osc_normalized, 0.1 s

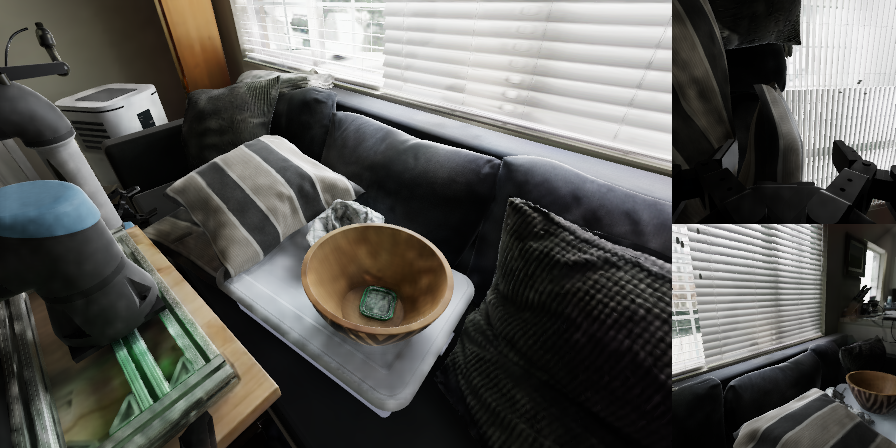R 200 523 232, 97 -13 21, -21 1 98, 85. Camera 44 -539 764, 53 59 -61, 71 -70 -7

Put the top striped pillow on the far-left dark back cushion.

[0.000, 0.000, 0.000, 0.000, 0.000, 0.000, -0.99]
